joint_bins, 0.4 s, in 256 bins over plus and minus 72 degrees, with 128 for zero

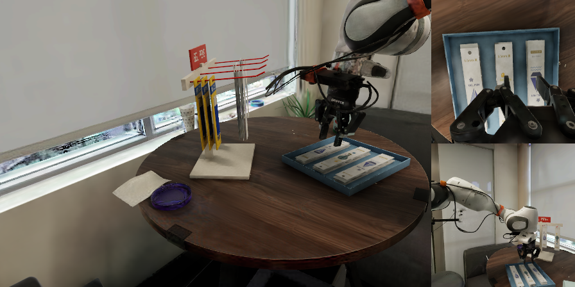R joints 1 5 -11 -115 14 124 92, 592 -62 72, 10 18 -98, 94 -34 4, 47. Camera 302 626 386, 67 -63 -39, -71 -70 -9

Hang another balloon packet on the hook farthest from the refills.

130 130 129 127 117 126 133 136
